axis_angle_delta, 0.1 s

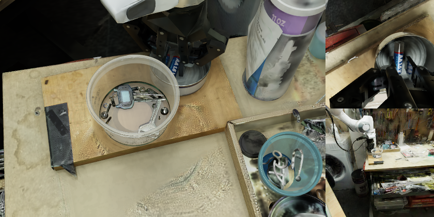R 616 76 42, 0 1 -100, 91 41 0, 22. Camera 828 -185 562, -30 34 -89, 74 67 0

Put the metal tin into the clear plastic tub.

position: -1.0 -0.3 3.1; rotation: -0.31 0.94 0.10 0.2; gripper: 2.1
